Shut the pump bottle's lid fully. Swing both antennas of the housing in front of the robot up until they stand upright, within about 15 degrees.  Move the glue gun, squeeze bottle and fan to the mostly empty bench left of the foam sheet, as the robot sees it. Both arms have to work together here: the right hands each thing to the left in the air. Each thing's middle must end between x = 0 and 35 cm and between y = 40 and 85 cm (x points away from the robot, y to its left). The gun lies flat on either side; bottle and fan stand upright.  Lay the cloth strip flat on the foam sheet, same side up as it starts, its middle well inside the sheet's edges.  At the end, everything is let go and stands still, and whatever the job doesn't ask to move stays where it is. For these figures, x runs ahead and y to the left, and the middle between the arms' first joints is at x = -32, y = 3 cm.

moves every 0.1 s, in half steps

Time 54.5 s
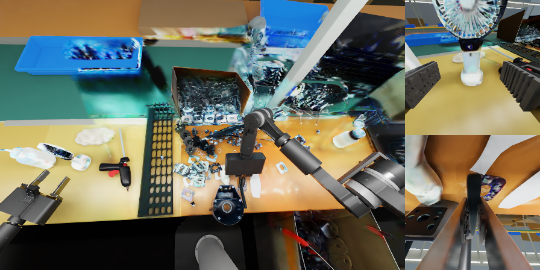C567 R551675267502580441600501505011e612610252 L377659276529526592595500470076e428652163

R502482505527500500490
R503476504536500500490
R504472502542500501490
R504466497548498501490
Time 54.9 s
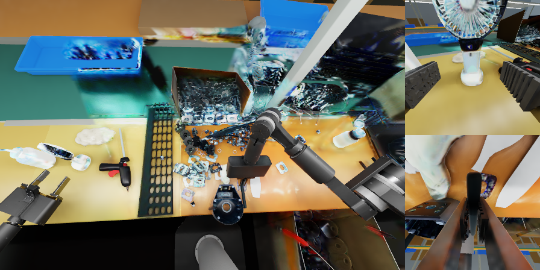C567 R551669268501594465600500504011e622615250 L377659276529526592595500470076e428652163

R504462495551498500490
R503462490553498501490e535522484
R503462486553498501490e526522484
R499464479546496502490
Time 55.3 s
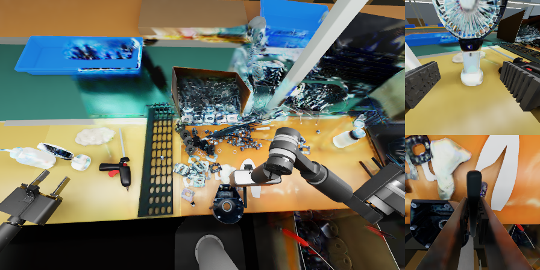C567 R552661267501600503600498503011e629619248 L377659276529526592595500470076e428652163

R502468479544496501490
R501472480538498501490
R501480480530498502490
R499486484520498501490
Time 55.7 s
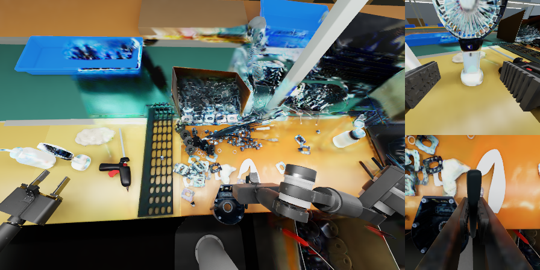C567 R552657264501596528600498503011e631619247 L377659276529526592595500470076e428652163

R500490487511498501490
R499494493506498501518
R500498496502498501518e504492506
R499500497501500503509e504492506
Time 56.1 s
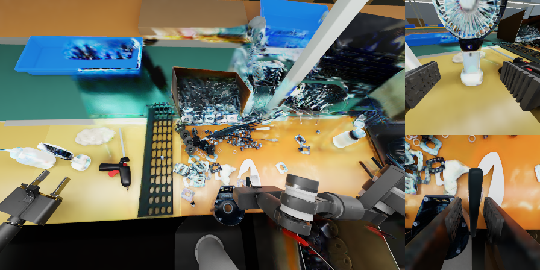C567 R552656263501595532600498504028e631619248 L377659276529526592595500470076e428652163

hold
R500498496
R500498496
R499500497494500499500
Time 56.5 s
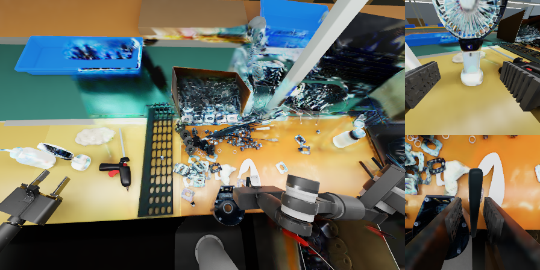C567 R552656263501595531600498504028e631618248 L377659276529526592595500470076e428652163

R501500498489500499500
R500500500478502500500
R500500500469502500500
R500498500461502499500
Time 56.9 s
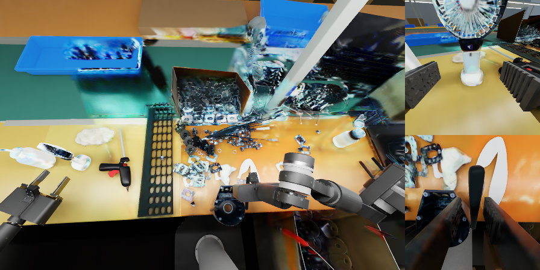C567 R552656262502599512600498505028e629618249 L377659276529526592595500470076e428652163

R498498499454502498500
R497500501449504500500
R498498499445504498500
R498498499447504499500
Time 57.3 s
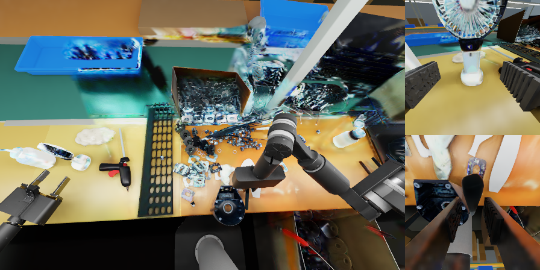C567 R553656262503596473600498505028e624616250 L377659276529526592595500470076e428652163

R496498500450504498500
R497498501459502498494
R497498501465502498494
R498498499476502499500
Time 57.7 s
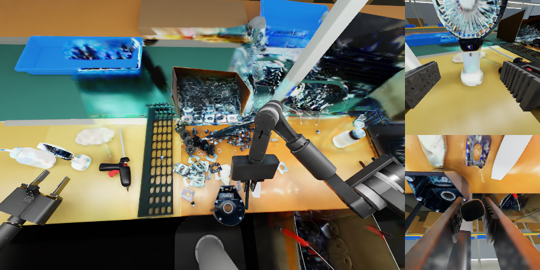C567 R553656261504584446600498504023e618612252 L377659276529526592595500470076e428652163

R497498501485502499500
R498498499494502499500
hold
hold
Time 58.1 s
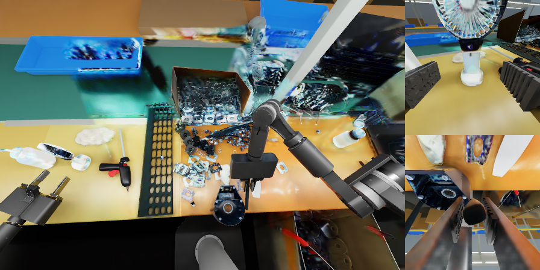C567 R552656261504581442600497504022e616611252 L377659276529526592595500470076e428652163

hold
hold
R500500500500500500477
R500500500500500500477
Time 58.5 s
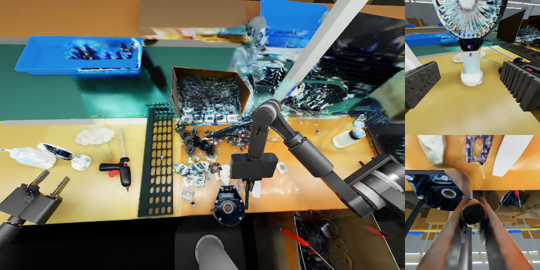C567 R552656261504581442600497503011e616611252 L377659276529526592595500470076e428652163

R500500500500500500490
R500500500500500500490
R500500500500500500490
R501498498504500500490
R500496496509500500490
R501492489520500501490
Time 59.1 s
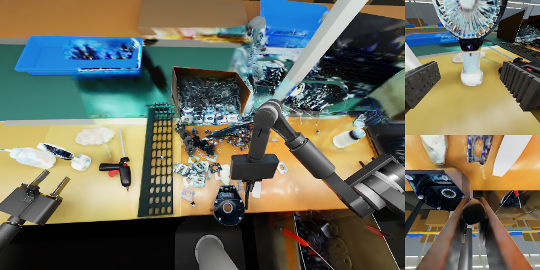C567 R552655261504583445600497503011e617612252 L377659276529526592595500470076e428652163

R501486485529498501490
R502484479538498501490
R502484472545500500490
R502486468548498501490
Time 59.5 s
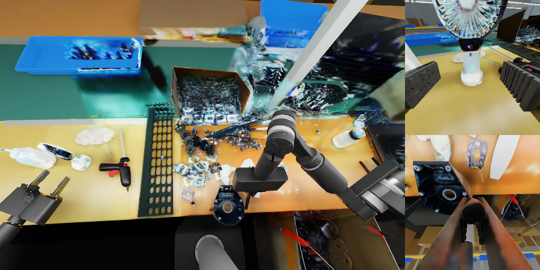C567 R552651257504595469600496502011e622616250 L377659276529526592595500470076e428652163

R502488465550498502490
R502490463547498501490
R501492462545496500490
R498496468540496500490
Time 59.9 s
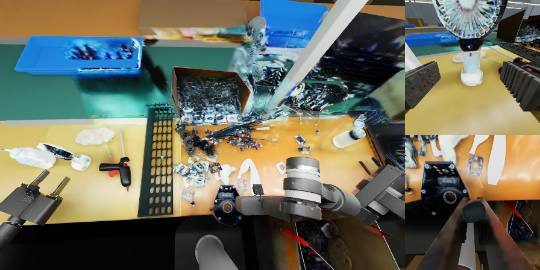C567 R552648249503599510600497500011e624618248 L377659276529526592595500470076e428652163

R499498470533496501490
R500500478522498500490
R500502487513498500490
R499502493504498500526
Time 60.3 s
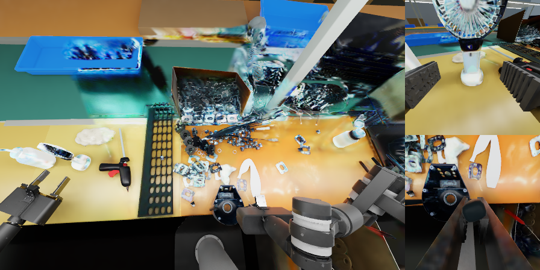C567 R552648246503597525600497500016e623618247 L377659276529526592595500470076e428652163

R500500496500498500526e502494505
R501500498500500500514e502494505
hold
hold
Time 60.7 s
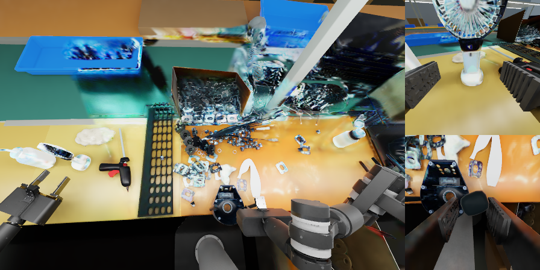C567 R552649245503597524600497501036e623618248 L377659276529526592595500470076e428652163

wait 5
R500496522 L523502498500510500500
R499490542 L546504498497518501500
R509486564 L578508496495530502500
R515484579 L605506496496542505500
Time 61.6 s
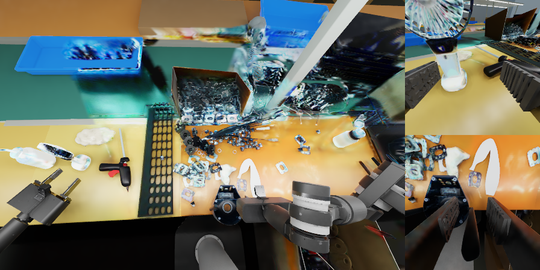C567 R553647255503597524600497502036e627614251 L391661275545528585589500454076e426652163

R553490584502502496500 L620508496495548506495e487500518
R586496584500504496500e591466527 L631508497493552505495e492500530
R607498586499504493506e610464521 L633504501493548505500
R617498589499504493507 L633504501494546508500
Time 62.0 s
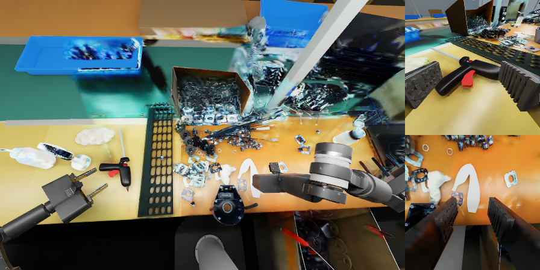C567 R570646272506597524600493502041e645608255 L419663274571535561565501424071e424652167

R620500588501504494506 L634504503494544508500
R621500588501504494500 L632504504494542508500
R627498587500506496500 L631500506496538507494e532500553
R634494586499506497500 L630500508496536509494e543500557
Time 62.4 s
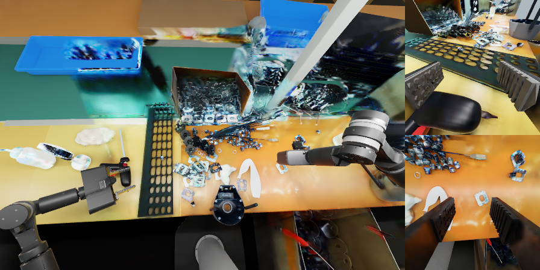C567 R595646291509597523600490501045e667601254 L446665274583543535539500408067e427652175

R646490585497508496507 L632496513496532509495
R655488585498508499507 L630496512496530509500
R645486573497508501505 L634496512495528511500
R630486562497508501500 L640496515497528512500
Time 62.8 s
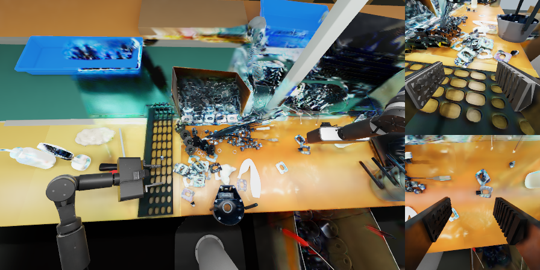C567 R623643307510597521600491498054e687593248 L474665277584552515519498402063e435651187

R618486555498508504500 L644494519498526513495
R616486550498508504500 L648492521497522516495e530484561
R617484548496508503507e540486473 L650490522497518516495e524482565
R617482548496508505507e533490478 L643494521498518517500
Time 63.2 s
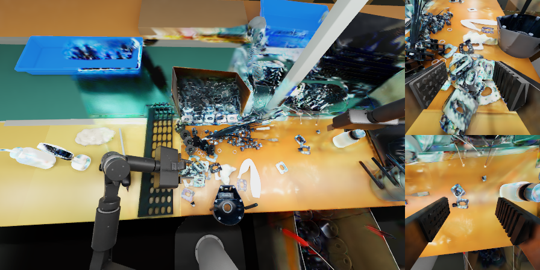C567 R647640319508598518600493494061e697587243 L504665281578562501505496400056e443648200

R618482549496508507506 L642492525499512520500
R624482547496508507500 L643486530502508519500e538464577
R616484541497508505500 L644484533502506519495e531456582
R603480539497508505500 L630490535504502524495
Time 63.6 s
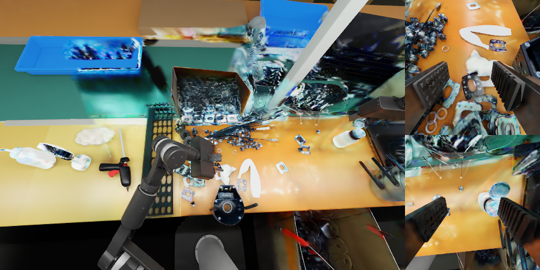C567 R669637327504599515600497491066e702584240 L530664287569572498502496400053e451641213

R574486527497506505500 L621486535506498521500
R548490519498506504500e498498504 L612484530505496518500e545442567
R524494510e496504503 L582488520503496512500e514452562
R503498504 L547494514504500511500
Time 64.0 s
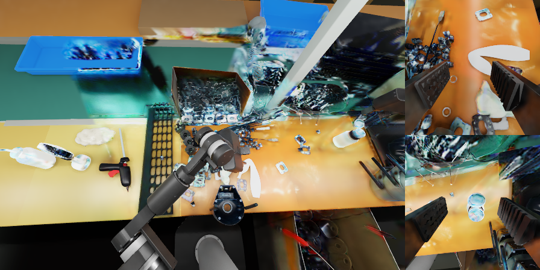C567 R681634332502599514599500487066e702581241 L553662294558581502505499400051e462630226

L522496509
L508496502e497492512
Le490498506
hold
